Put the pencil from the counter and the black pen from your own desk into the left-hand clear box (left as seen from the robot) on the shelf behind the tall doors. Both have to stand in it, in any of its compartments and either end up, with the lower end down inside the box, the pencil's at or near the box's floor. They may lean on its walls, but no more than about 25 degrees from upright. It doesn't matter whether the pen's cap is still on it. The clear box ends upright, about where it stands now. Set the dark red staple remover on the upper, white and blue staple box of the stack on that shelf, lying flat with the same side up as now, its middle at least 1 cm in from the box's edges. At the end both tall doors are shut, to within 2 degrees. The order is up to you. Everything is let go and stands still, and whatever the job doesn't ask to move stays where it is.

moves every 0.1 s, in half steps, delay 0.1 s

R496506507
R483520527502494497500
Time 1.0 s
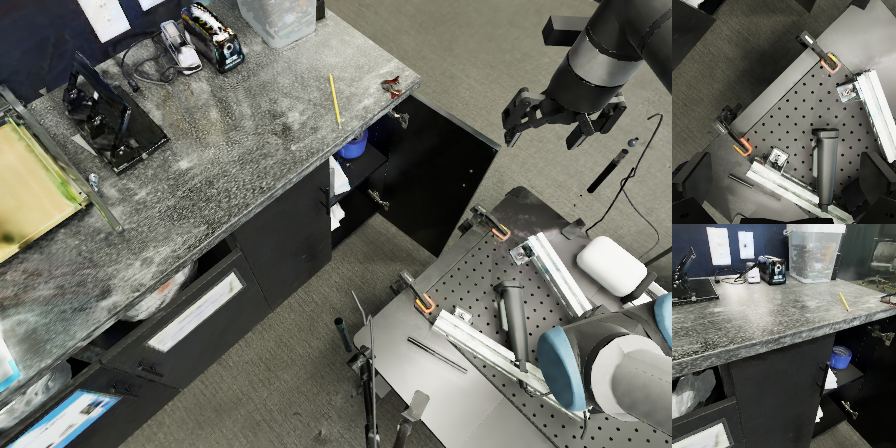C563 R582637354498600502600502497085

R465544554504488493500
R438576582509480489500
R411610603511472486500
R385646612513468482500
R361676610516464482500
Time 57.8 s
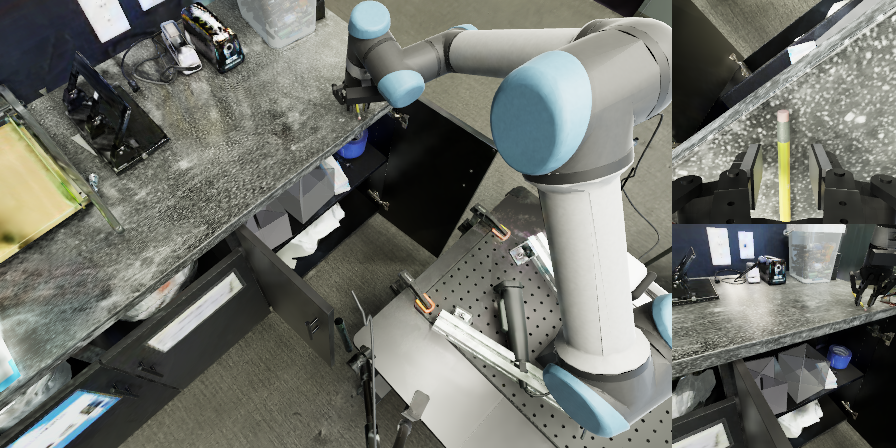C563 R518713440498599517401500486029

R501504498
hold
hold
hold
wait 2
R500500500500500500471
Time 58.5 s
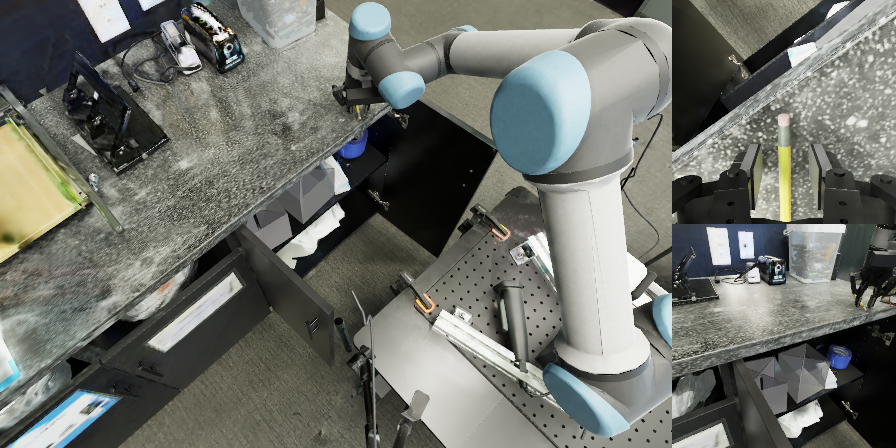C563 R518714439497599517401500486029

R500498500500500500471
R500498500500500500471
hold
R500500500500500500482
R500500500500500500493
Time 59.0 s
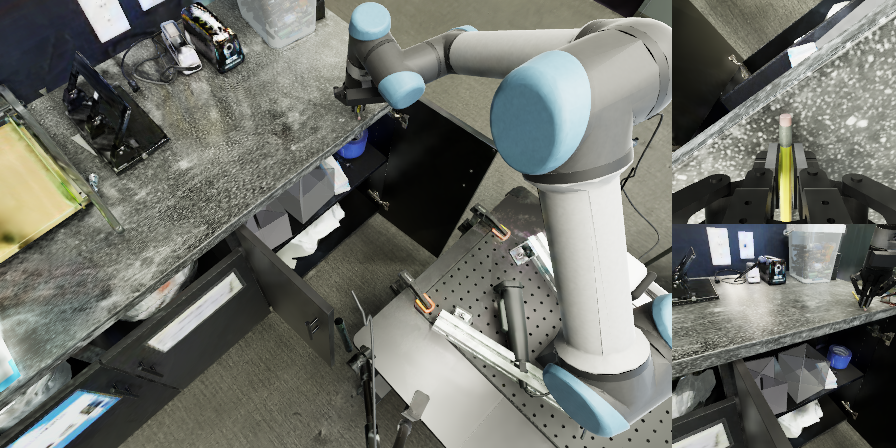C563 R518714439497599517401500486007

R500500500500500500493
R500500500500500500493
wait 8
R499498495503496499493
R495492478506484501493
R487484452511468502493
R480474422518448501493
R473464390526430504493
R472454361533414504493
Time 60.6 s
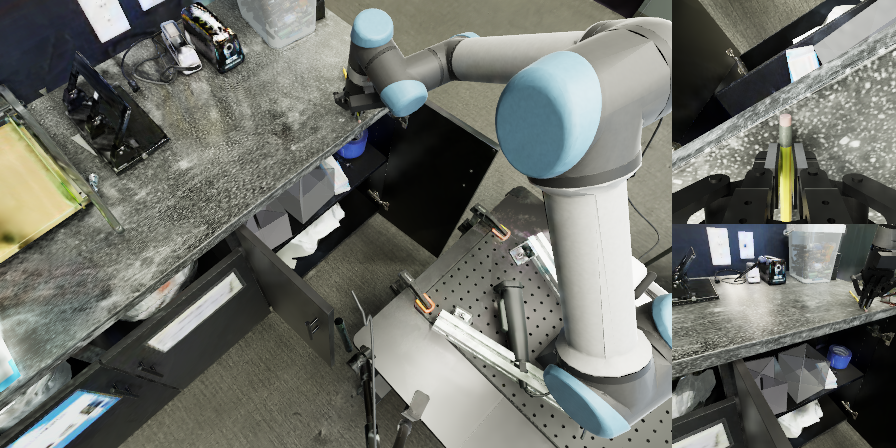C563 R517713435495598520403500475007

R475446337538402502493
R484440319543396498493
R493436311546396498493
R502438312547400496493
R509442323545410495493
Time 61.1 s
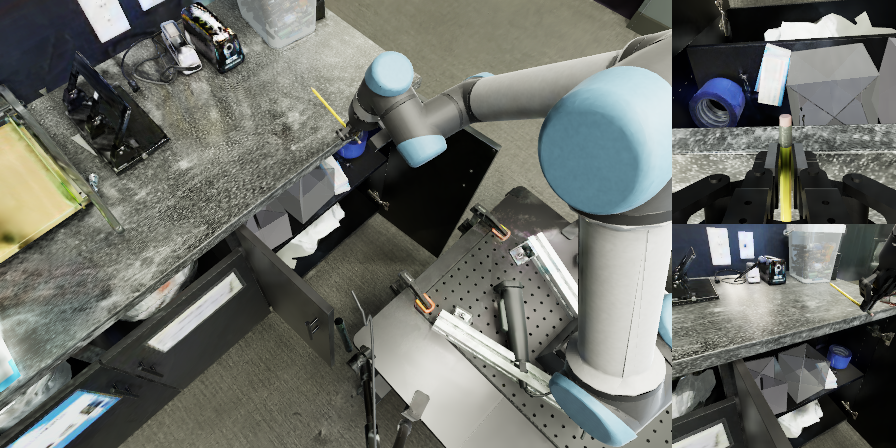C563 R515706411482593532427509433007

R511448347540424496493
R511460382531444495493
R507472423522464499493
R503482453513478498493
R499488474507488500493
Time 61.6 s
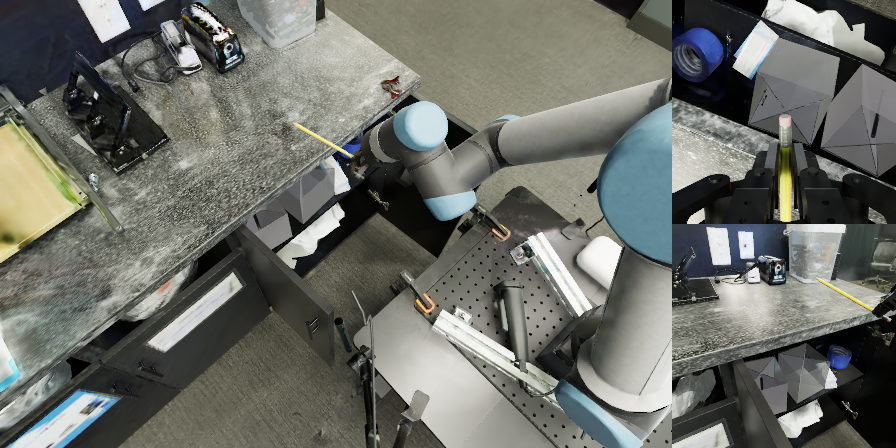C563 R516699391470587540455525414007

R497492486504494500493
R496494491
R496494495
R498494496
R497496498
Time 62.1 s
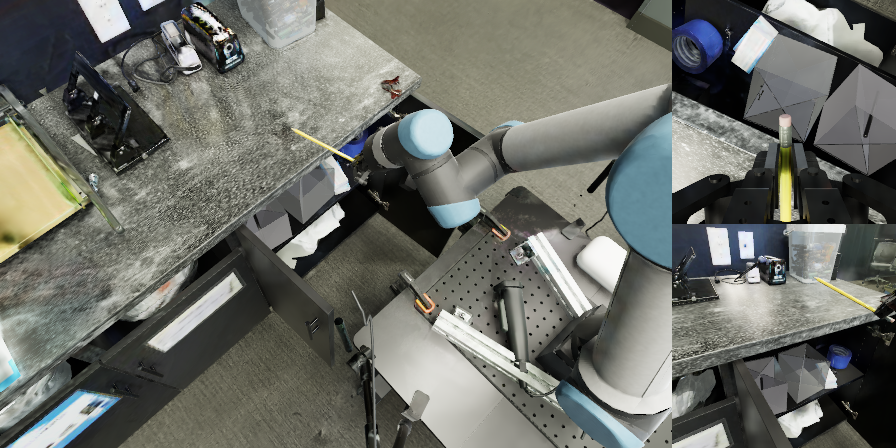C563 R517698388469586541458527413007

hold
hold
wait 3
R501516491501494494493
R497552463509478477493
R499594425519458458493
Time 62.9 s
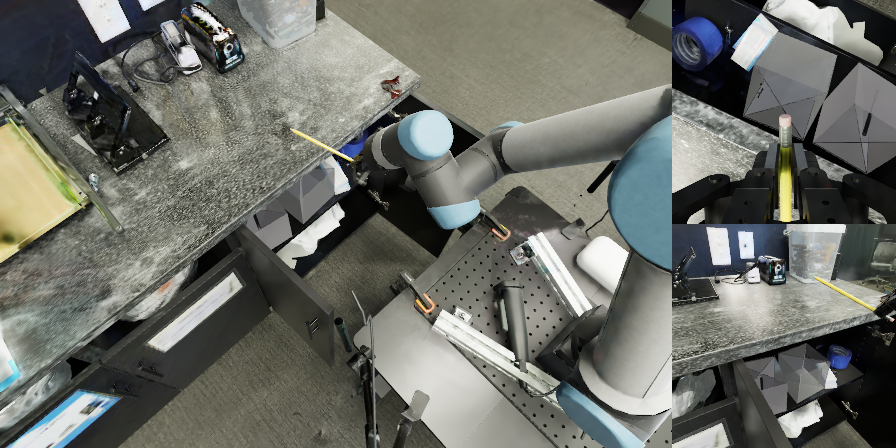C563 R516698388469586541459527413007

R503630392528440439493
R509642374531432430493
R513622386529438438493
R513588417521454454493
R511554448512472472493
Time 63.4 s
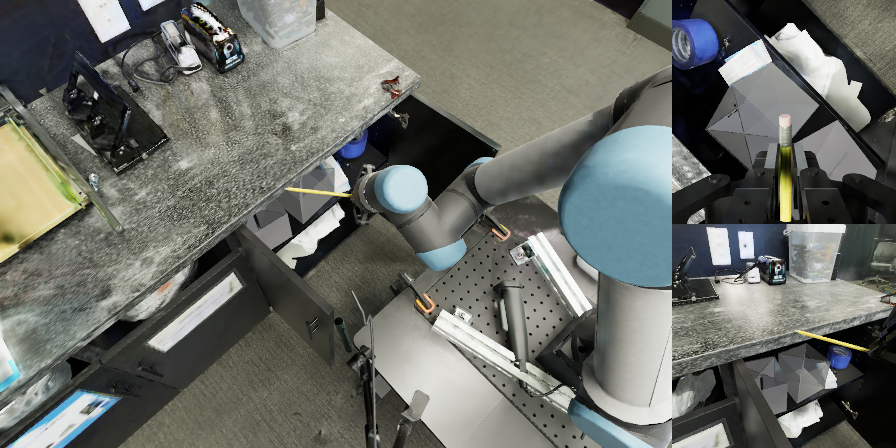C563 R516715374481587546494546411007

R508530472505484484493
R507518485502492492493
R504512493
R503508495
R502506497
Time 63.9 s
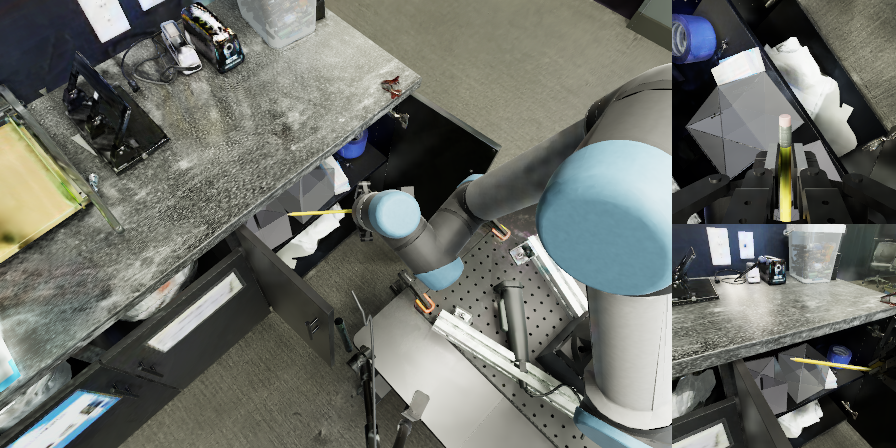C563 R517719369484586548507549413007

R501504498
hold
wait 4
R493502512504498498493
R472512542514494492493
R444530581531486484493
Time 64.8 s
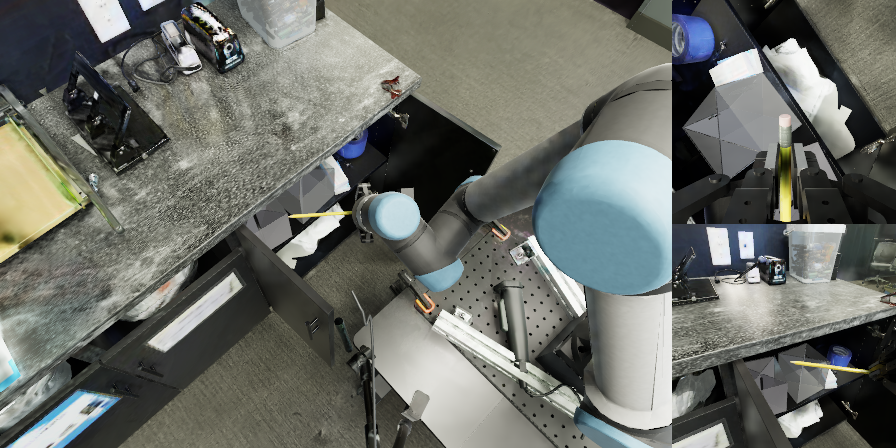C563 R517720369485586548508549413007

R417550618546478474493
R396574643561474465493
R392596647570472458493
R400612633573474453493
R420618608569480453493
